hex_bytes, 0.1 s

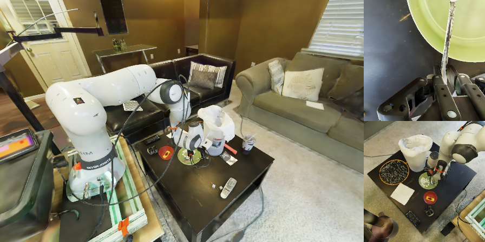R 150 881 726, 26 97 2, -8 0 100, 13. Camera 907, -2 59 81, 100 3 0

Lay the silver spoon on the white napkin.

8067F67D4800800800FEA
